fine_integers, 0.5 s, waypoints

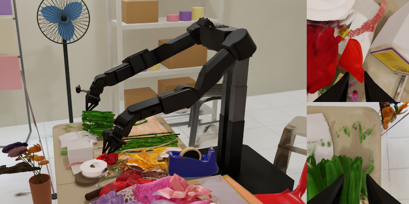R 693 -168 105, 42 -5 -90, -10 -99 1, 37. L 683 218 28, 57 9 -81, 52 -81 28, 25. Camera 985 1688 821, -32 -88 -34, -94 34 0
69292,-16760,10481,30328,-1508,6792,3703,68304,21815,2817,27449,9217,9125,2521

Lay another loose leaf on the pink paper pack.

69411,-16979,10089,30311,-1577,6755,759,68324,21800,2829,27454,9204,9149,0
